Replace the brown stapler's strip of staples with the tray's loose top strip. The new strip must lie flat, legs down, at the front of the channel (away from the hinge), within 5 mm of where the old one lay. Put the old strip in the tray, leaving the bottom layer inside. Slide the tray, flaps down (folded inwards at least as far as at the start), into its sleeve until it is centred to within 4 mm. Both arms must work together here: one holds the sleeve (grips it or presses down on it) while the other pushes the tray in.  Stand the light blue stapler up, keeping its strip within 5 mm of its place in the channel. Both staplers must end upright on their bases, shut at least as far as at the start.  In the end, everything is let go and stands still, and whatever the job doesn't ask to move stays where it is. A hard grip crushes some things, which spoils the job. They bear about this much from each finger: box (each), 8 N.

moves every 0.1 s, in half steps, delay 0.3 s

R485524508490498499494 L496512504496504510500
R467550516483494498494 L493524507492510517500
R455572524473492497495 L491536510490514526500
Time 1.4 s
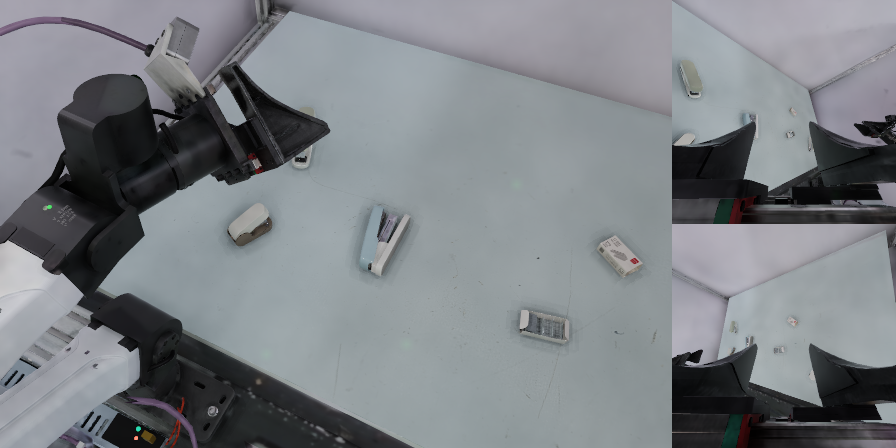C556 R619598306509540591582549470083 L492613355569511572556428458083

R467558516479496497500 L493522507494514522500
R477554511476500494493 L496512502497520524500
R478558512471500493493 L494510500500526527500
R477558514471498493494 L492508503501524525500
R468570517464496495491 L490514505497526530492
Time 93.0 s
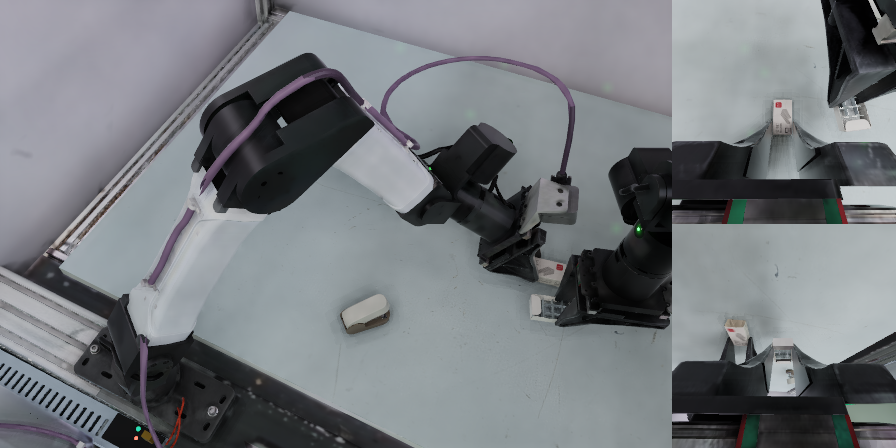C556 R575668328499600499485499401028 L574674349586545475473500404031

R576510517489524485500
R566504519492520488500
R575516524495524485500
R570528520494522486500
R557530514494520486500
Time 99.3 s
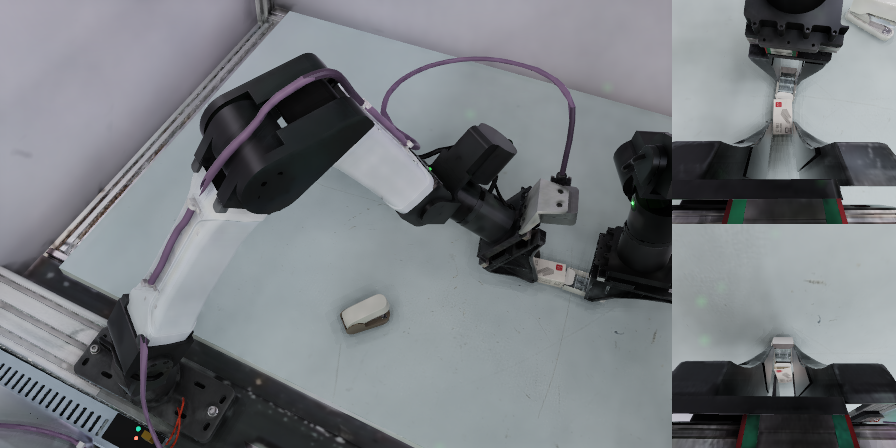C556 R592677341517598491461499408028 L573674349586545476473500404031

R473500521511478526500
R470502524510476525500
R469502523508478521500
R464502522507484519500
R461502522507488517500
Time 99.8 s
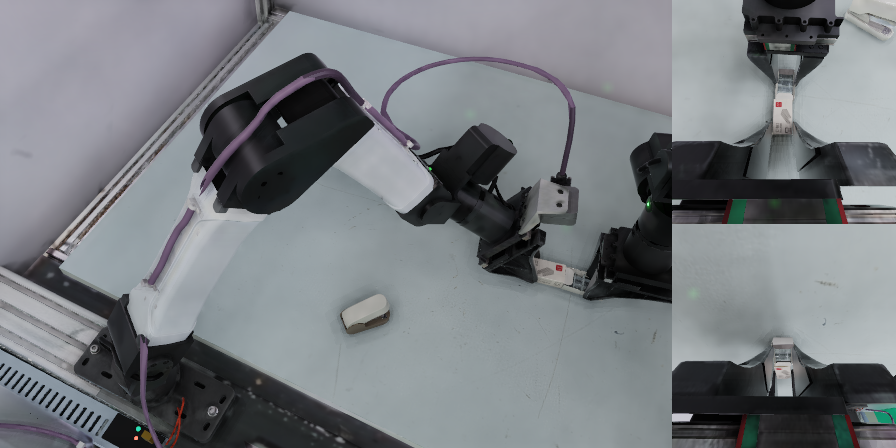C556 R592678342509600495467498405028 L573674349586545475473499404031

R459502522505492515500
R460502523505492515500
R461502522505494515500
R461500522505494515500
R461502522505494515500
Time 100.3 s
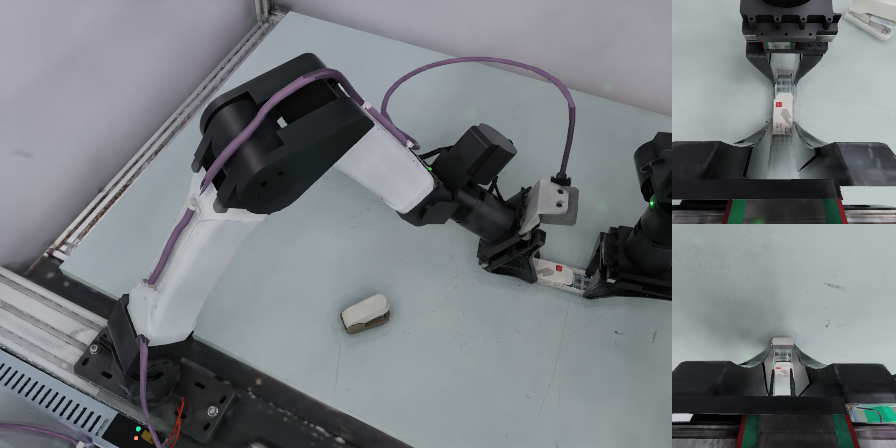C556 R592678343507600497472499404028 L573674349586545475473499404031

R461502522505494515500
R463500520505494515500
R500500500500500500500
hold
hold
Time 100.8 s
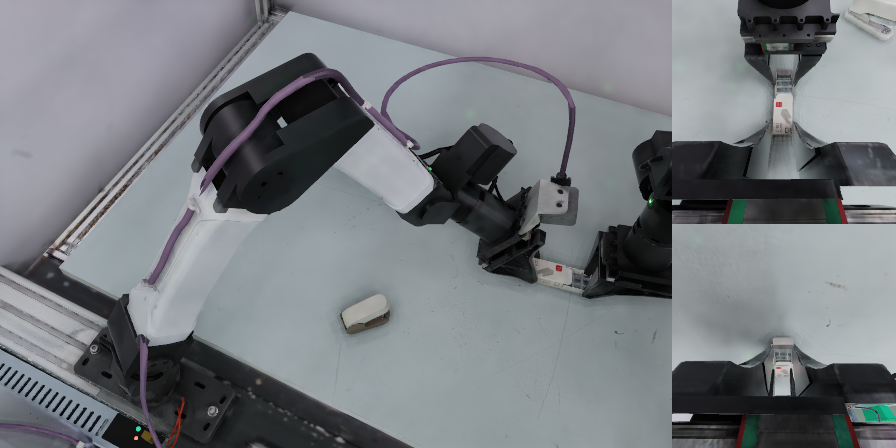C556 R592678343507600496473498404028 L573675349586545475473499404031

hold
R504498501
R510498501
R517498499
R521496497
R529496494503514503500
R534496493506528503500
R532498491506532503500
R533498490506534503500
R533498490503526497517
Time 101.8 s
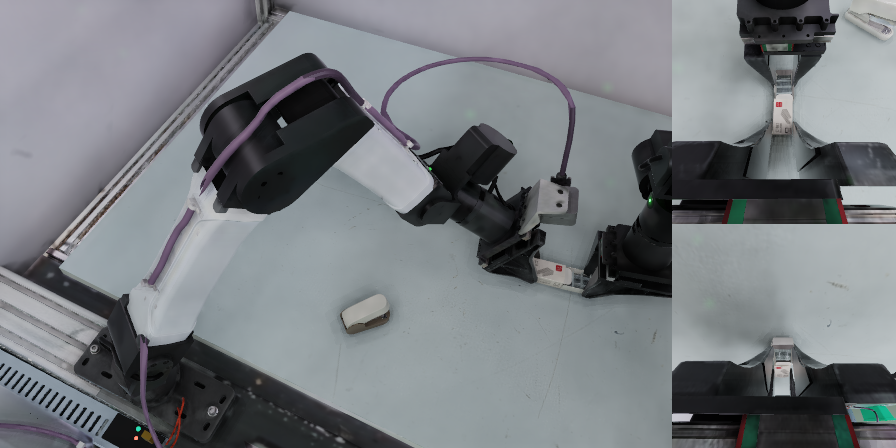C556 R591678343506600496473498404028 L573675349586546475473499404031

R533496490501520496517
R535496491500514494514
R534496493501512493500
R534496493501510493500
R535496494501510493500
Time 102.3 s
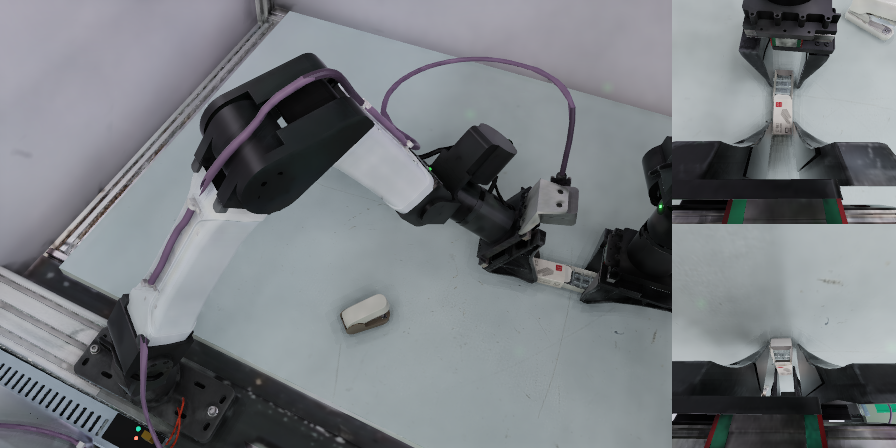C556 R591678343501600497464498407043 L573675349586546475473499404031

R532496494501510493500
R529496494500508492500
R518496495500504492500
R507496495498500493500
R501496496
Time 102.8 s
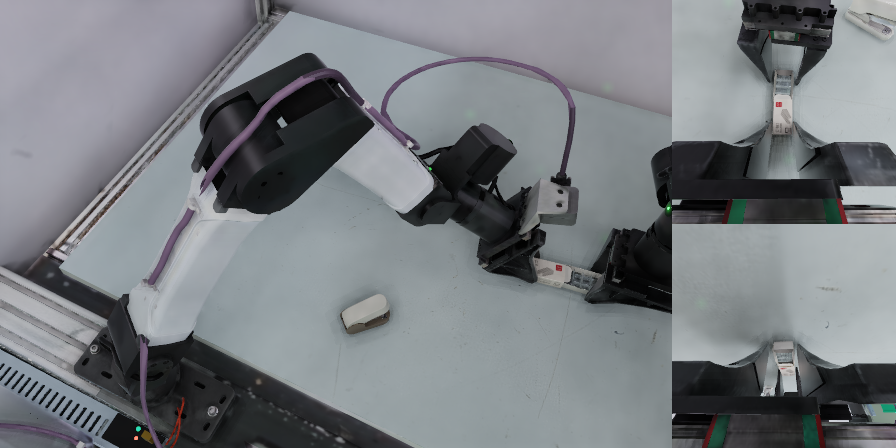C556 R594678343501600498460499408044 L573675349586546475473499404031

R500484497501498501500
R497472497502498504500
R494460497503496508506
R493450499505496512506
R492454503505496512505
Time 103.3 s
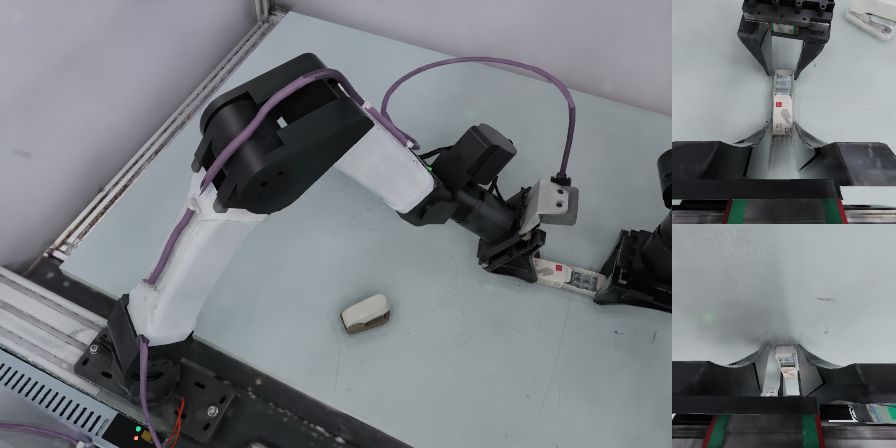C556 R596678342504600498458500409044 L573675349586546475473499404031

R488462508505496512500
R482472511505494512500
R478474515508494512500
R480476517508494512500
R480476517508494512500
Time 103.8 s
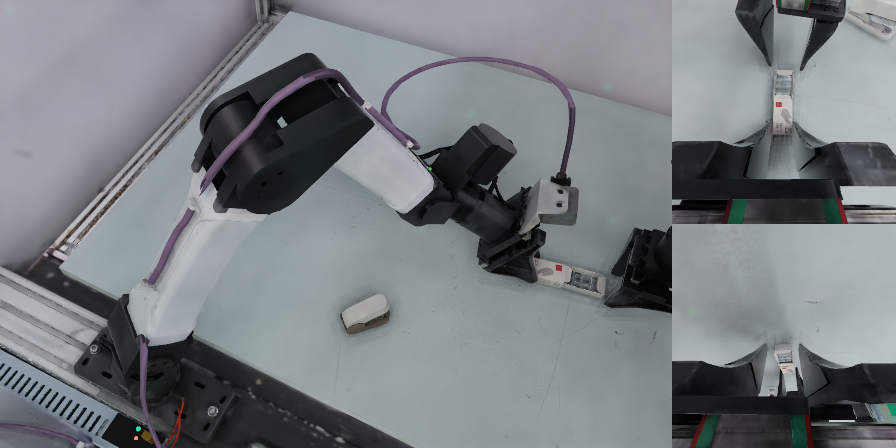C556 R598675340504600497456499410049 L573675349586546475473499404031

R482476516508494510500
R486482512506496508500
R490490505503498506500
R494496500
hold
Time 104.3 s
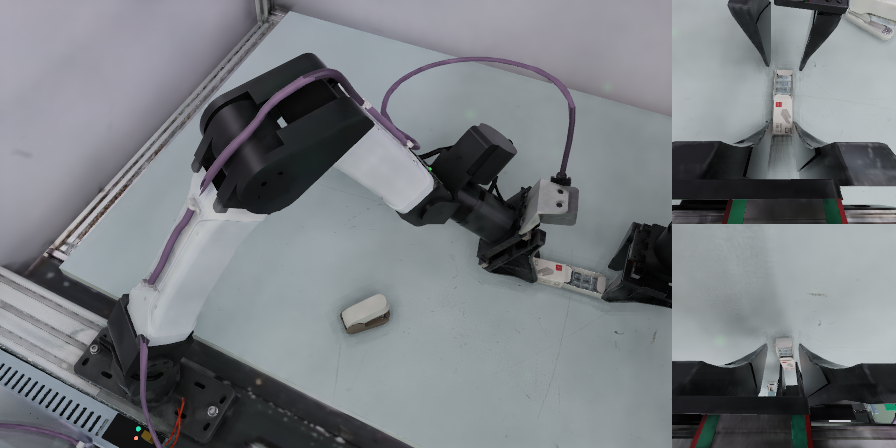C556 R597673341501600499458499409049 L573674349586546476473499404031

hold
hold
hold
R485504508500496497500
R470504513500492497500
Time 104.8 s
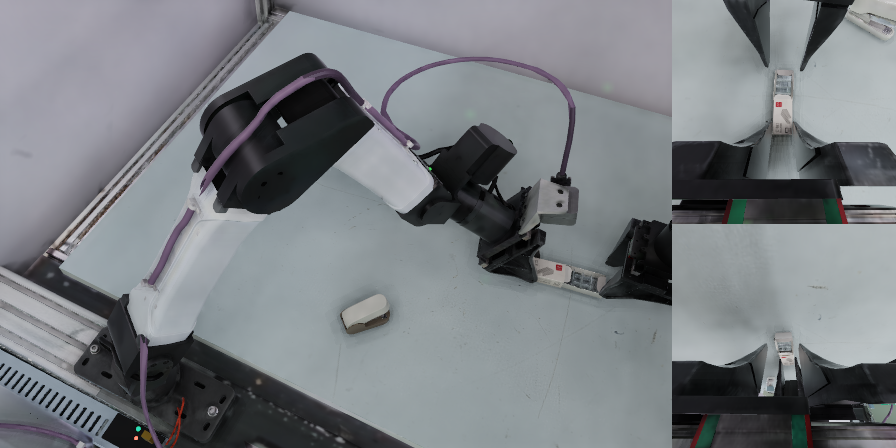C556 R596672342498600500459499409049 L573674349586546476473499404031

R457506518500490497500
R453512517497488497500
R461518511496490499500
R476532503494496497500
R487544496491500498500
R494552495491500498500
R497554494491502498500
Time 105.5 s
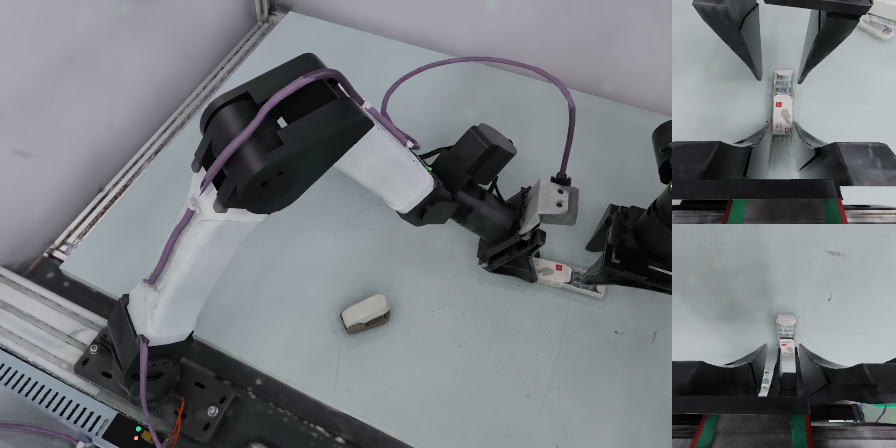C556 R588669346499600504466503406049 L573674349586546476473500404031

R500560494491502498492
R500564492490502499492
R498568490490502499493
R499564489489502498500
R498558487489502498500
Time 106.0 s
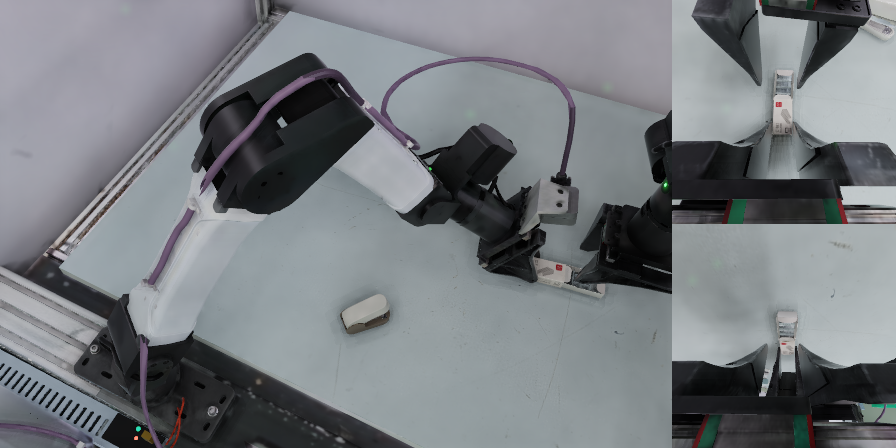C556 R587669346499600504467503406045 L573674349586545476473500404031

R499552489490502499491
R499548489491502498491
R499548489491502498493
R499548486490502499500
R499542486490502499500
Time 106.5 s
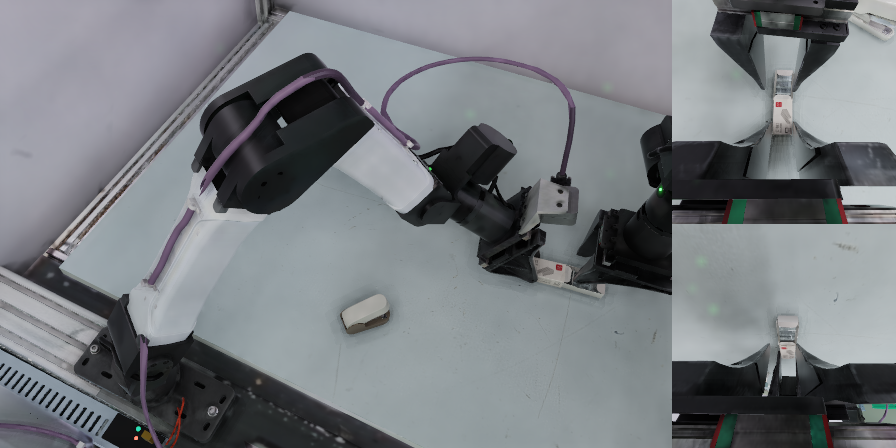C556 R587672346499600503467503406037 L573674349586545476473500404031

R500528492493502499500
R501520493
R501518493494502497500
R500518492494502497493
R500518492494502497493
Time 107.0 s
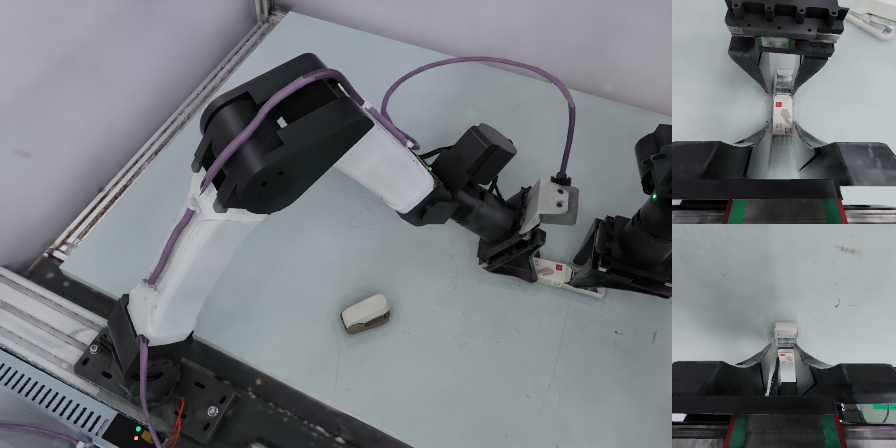C556 R587675346499600502466501406034 L573674349586545476473500404031

R501518493494502497494
R503518497
R503518497
R503518497
R503518497
R503518497
R503518497
R503518497
R503518497
R503518497
R503518497
R503518497
R503518497
R503518497
R503510497
R503502497
R503492497
R501484499
R503484500
R503486500
R503484500499500499512
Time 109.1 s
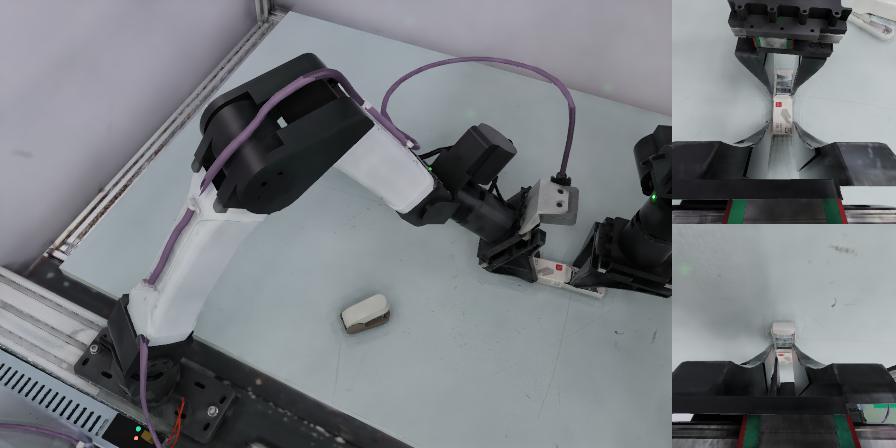C556 R587675345498600500466500406027 L573674349586545476473500404031

R503482500499500499512
R504480498500498497523
R506478500500498497515
R506478500501500499510
R504478501
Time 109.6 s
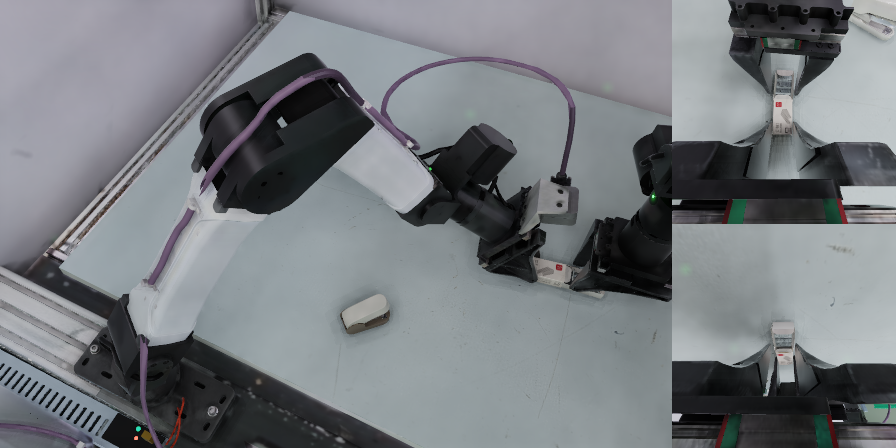C556 R587675345499600500465499406039 L573674349586545476473500404031

R506478503
R504478501
R506478503
R503480503
R503480506
R503482506
R502486504
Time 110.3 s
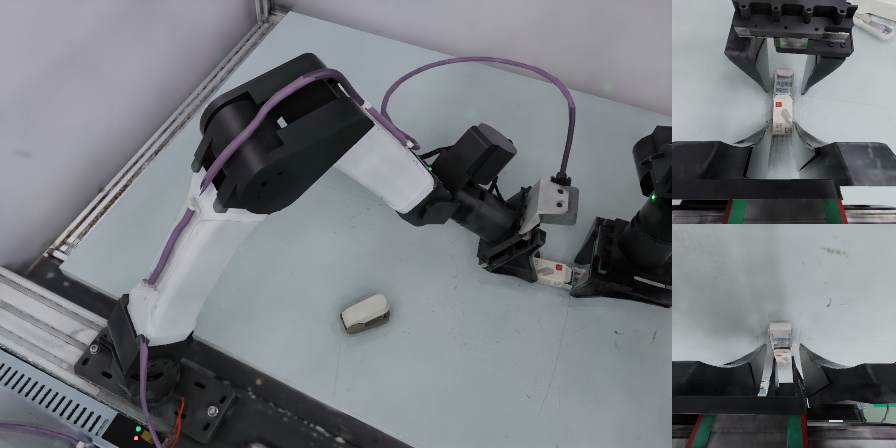C556 R587675344499600498465498406051 L573674349586545476473500404031

R502488504
R500490503
R502490504
R500490503
R500494503
hold
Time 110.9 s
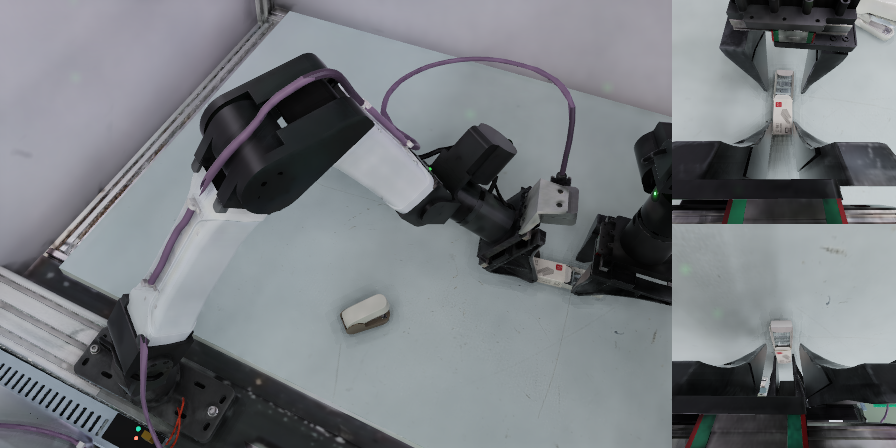C556 R587673344499600499465498406051 L573674349586545476473500404031

hold
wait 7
R513506498499492499500
R522510496499488499500
R528512496497486500500
R527520494497490500500
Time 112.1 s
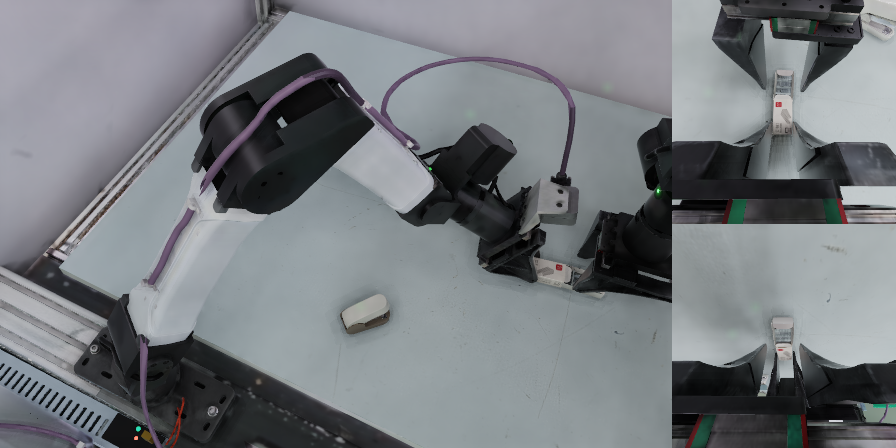C556 R587672345499600500466500406051 L573674349586545476473500404031

R521528495497494500500
R511536494
R505538494
R504544493494500500500
R504550490493502502500
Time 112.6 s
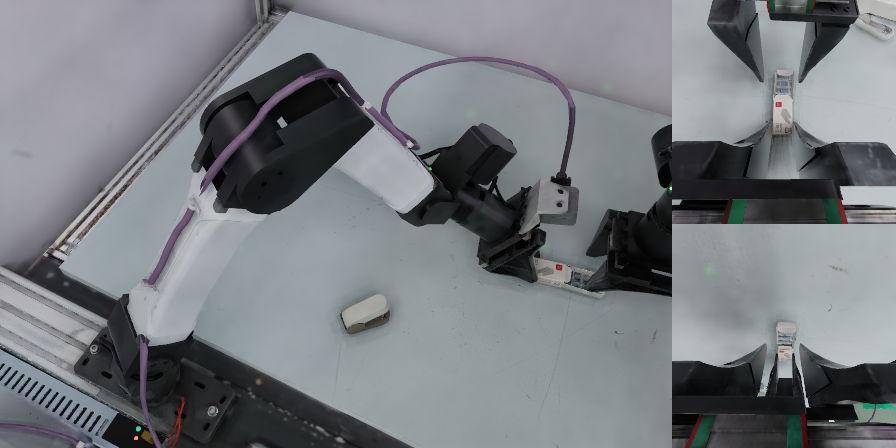C556 R590671345500600502472501404051 L573674349586545476473500404031

R504552487490502502500
R503552484490502502500
R503548481490502502500
R505542483490502502500
R503540484490502502500
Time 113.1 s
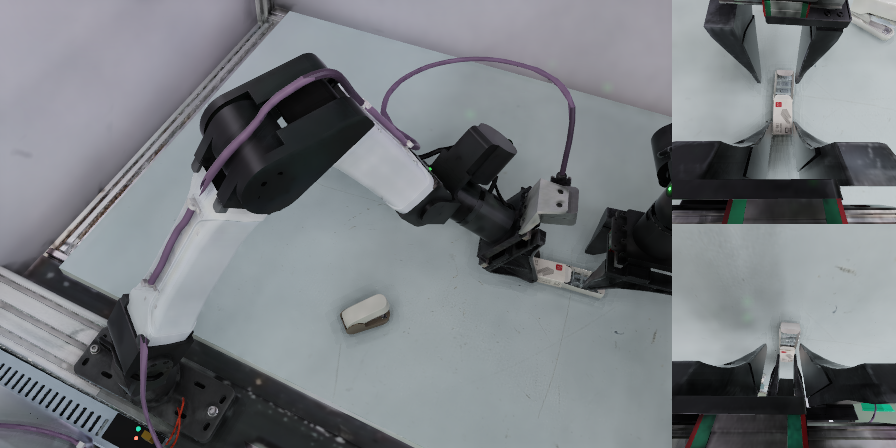C556 R590672346500600503473503404051 L573674349586545476473500404031

R503538484490502502500
R503534484492502500500
R502524489494502500500
R501510496
hold
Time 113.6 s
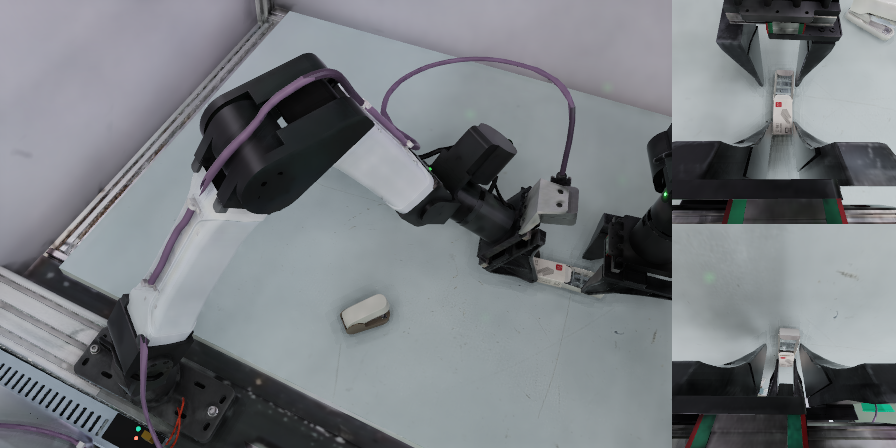C556 R591675346500600502473502404051 L573674349586545476473500404031

hold
hold
hold
hold
R500498500500500500482
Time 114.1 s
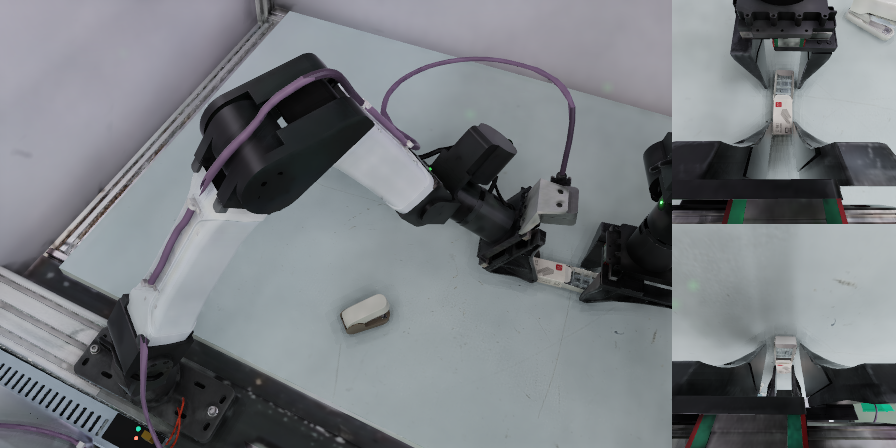C556 R591678344500600499472499404051 L573674349586545476473500404031

R500498500500500500482
R500498500500500500487
hold
hold
hold
hold
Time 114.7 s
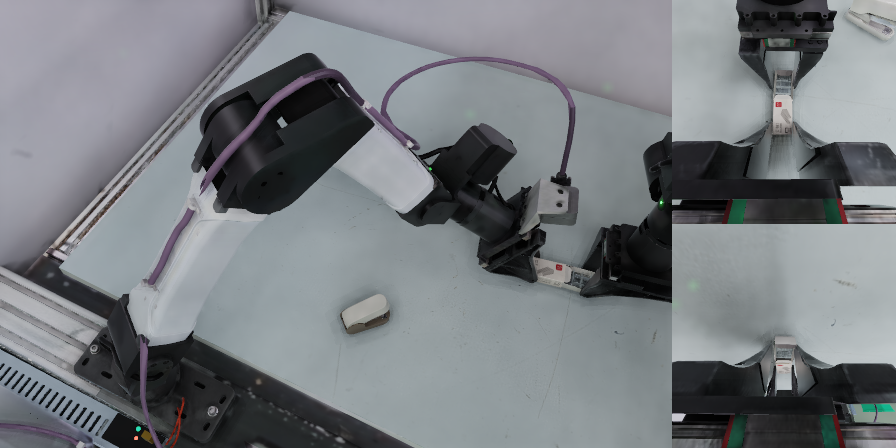C556 R591678344500600499472499404034 L573674349586545476473500404031

hold
R500498500500500500492
R500498500500500500492
R500498500500500500493
hold
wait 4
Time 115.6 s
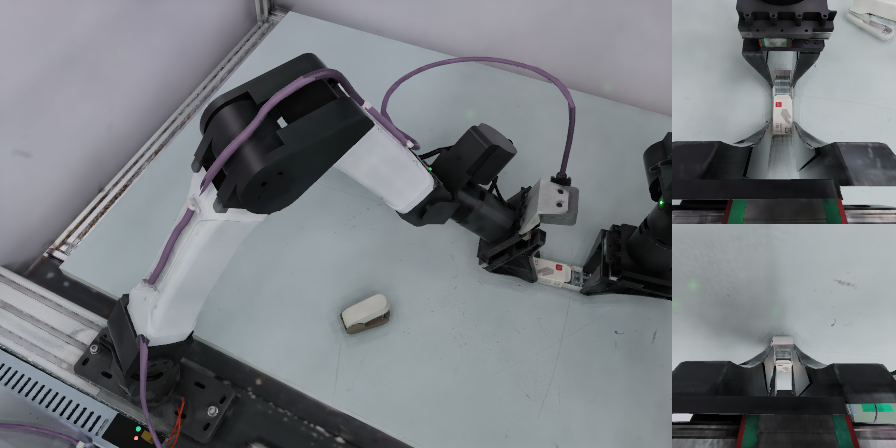C556 R591678344500600499472499404028 L573674349586545476473500404031

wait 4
R497498500
R493496502
R489496503
R485496502
R480496504
R478496507
R475496507
R472496510
R476498508
R482498508
R488498505
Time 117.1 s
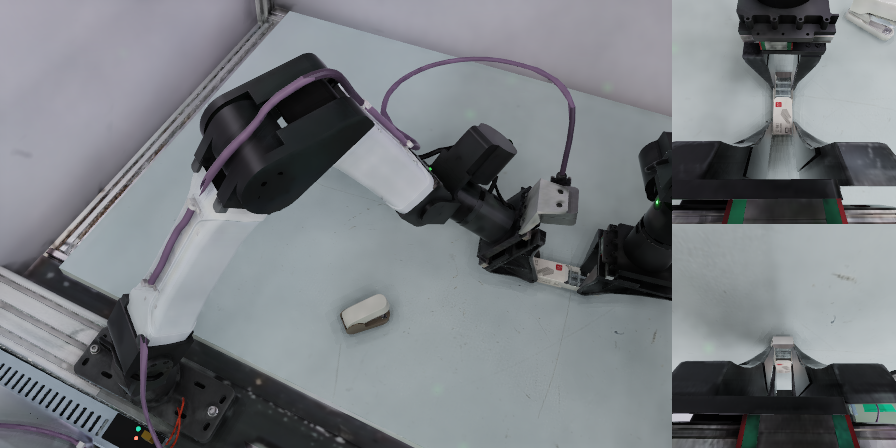C556 R590678344500600499472499404028 L573674349586545476473500404031

R490498505
R490500505
R490498505
R490498505
R493500505
R494500503
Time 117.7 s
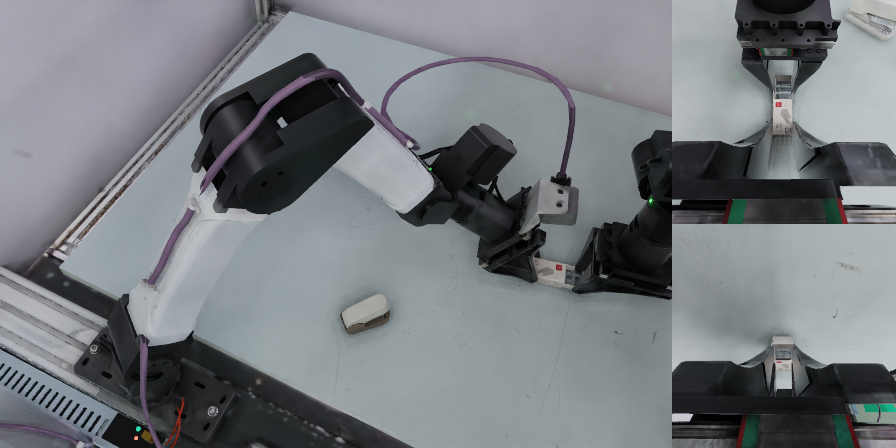C556 R588678344500600499471499404028 L573674349586545476473500404031

R497502503
hold
hold
hold
hold
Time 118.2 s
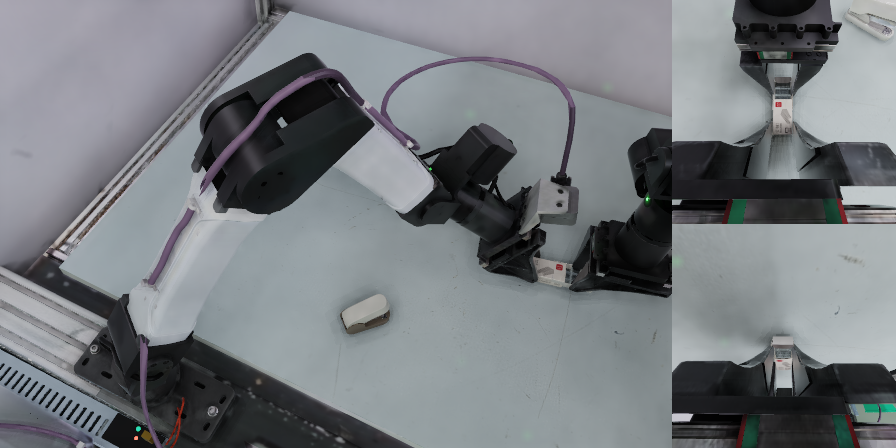C556 R587677345500600499472499404028 L573674349586545476473500404031

hold
R499502501500500503513
R499500501501500501513
R499500501501500501510
hold
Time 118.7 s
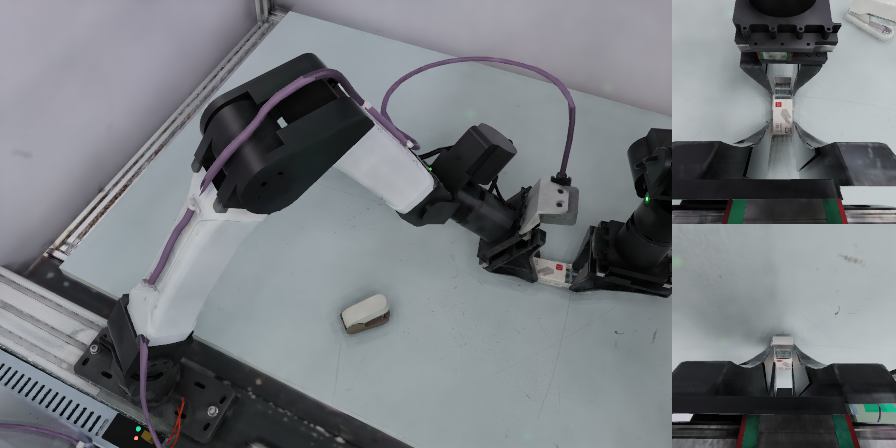C556 R587677345500600499472499404028 L573674349586545476473500404031

hold
hold
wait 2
R514498494
R528496490
R537496485
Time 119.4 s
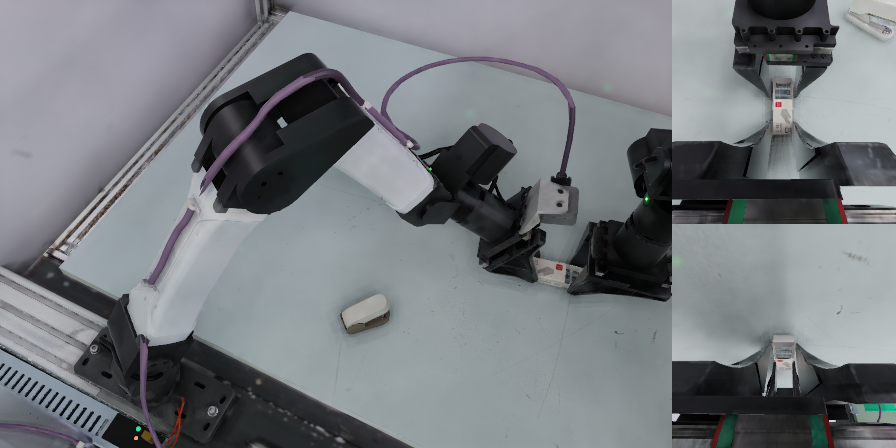C556 R587678345500600499472499404040 L573674349586545476473500404031

R549494482
R551492479
R550490478
R533490481
R519490485
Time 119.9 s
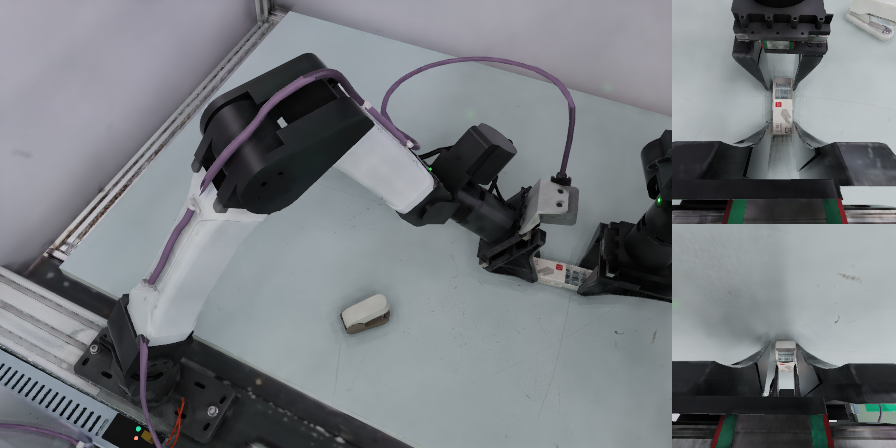C556 R591678345499600500470499405040 L573674349586545476473500404031

R507488490
R501488490
R502488491500496500485
R502488491500496500485
R503486494500498500489
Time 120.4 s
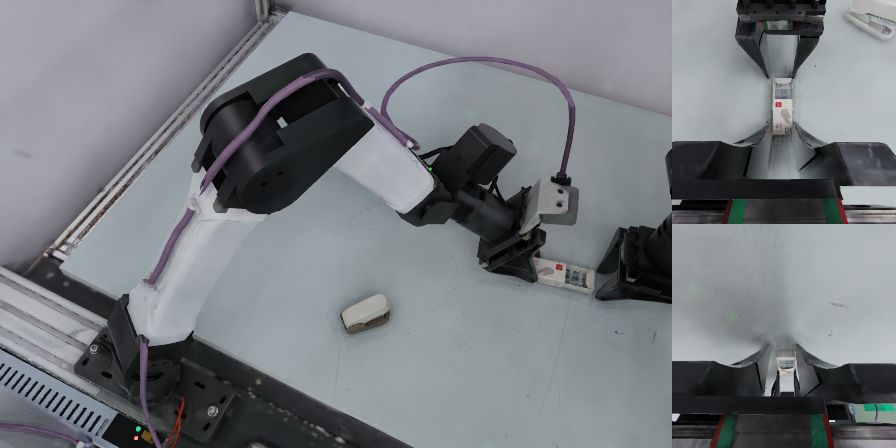C556 R596678343499600499470499404040 L573674349586545476473500404031

R503488494
R503492494
R501498496
R501502496497502500485
R500502497497500500485
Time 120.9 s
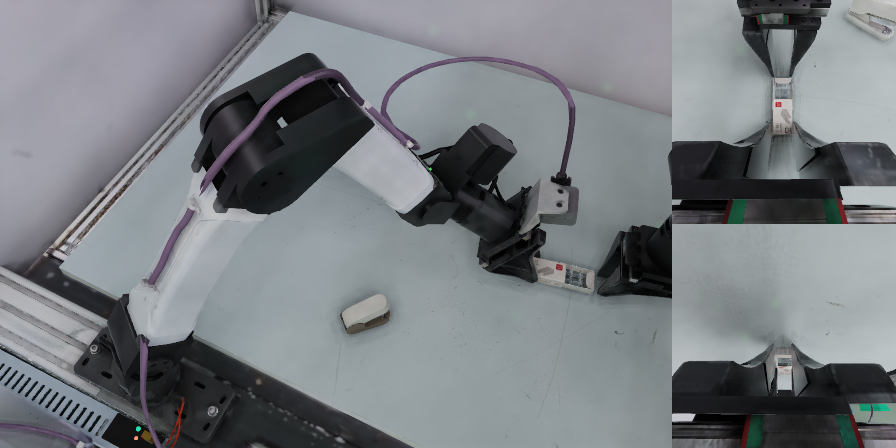C556 R596677343500600500473500404025 L573674349586545476473500404031

R500502500500500500488
hold
hold
hold
hold
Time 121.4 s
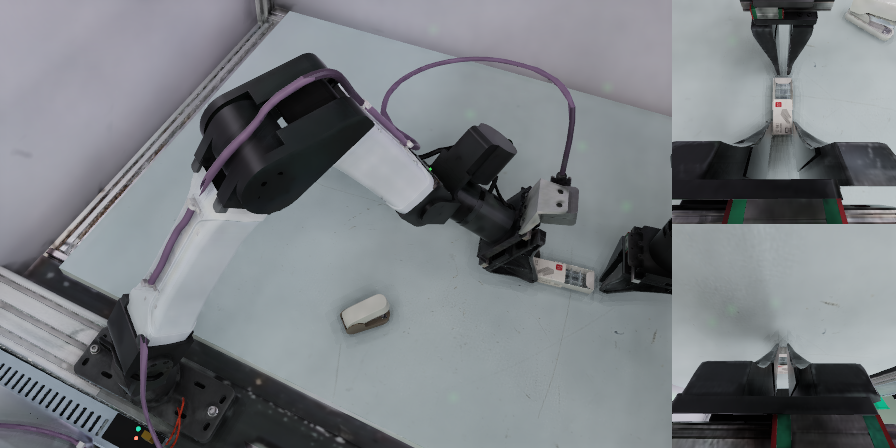C556 R597676342499600499472499404011 L573674349586545476473500404031

hold
R490502505
R482502508
R471502511
R464502513
R460502515
R458502516
R471502514
R474502514
R475502515
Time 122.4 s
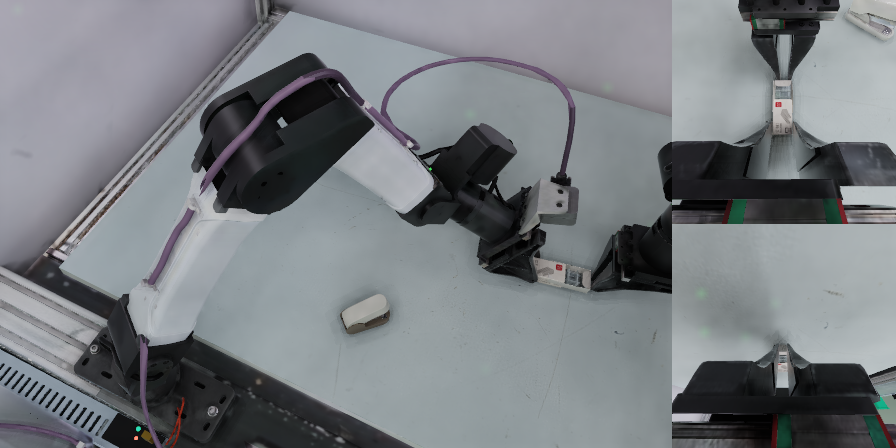C556 R593676343499600499473499404011 L573674349586545476473500404031

R475502515
R478502515
R478502515
R480502517
R480502517
